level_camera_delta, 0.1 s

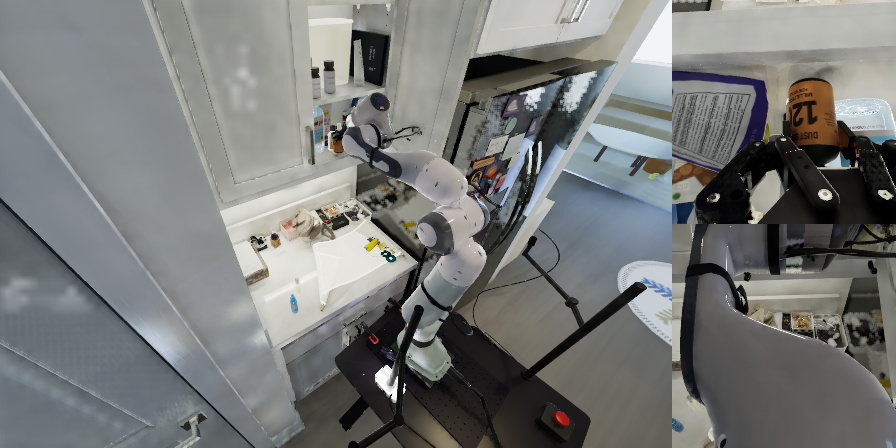R 15 496 1116, -37 67 65, -87 0 -49, 47. Camera 1099, 0 66 75, 100 0 0

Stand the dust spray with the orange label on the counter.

R501499500500500500460
